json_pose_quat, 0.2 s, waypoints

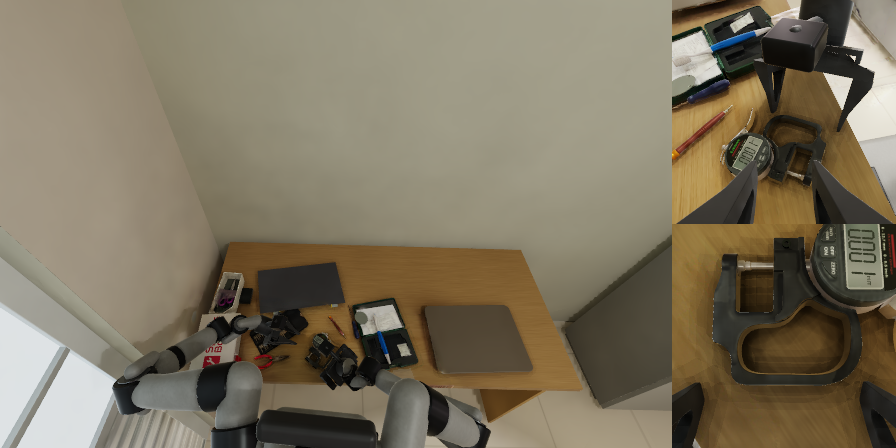R 304 2 17, 30 49 -82, 86 -52 1, 89. L 340 126 135, -9 -88 -46, -98 15 -10, 31. Camera -97 -23 1209, 67 4 -75, 9 -100 2
{"right": {"position": [0.304, 0.002, 0.017], "rotation": [0.145, -0.830, -0.469, -0.263], "gripper": 0.089}, "left": {"position": [0.340, 0.126, 0.135], "rotation": [0.365, 0.535, -0.666, 0.370], "gripper": 0.031}}

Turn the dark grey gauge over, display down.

{"right": {"position": [0.308, 0.006, 0.017], "rotation": [0.148, -0.830, -0.470, -0.262], "gripper": 0.090}, "left": {"rotation": [0.364, 0.535, -0.666, 0.370], "gripper": 0.032}}
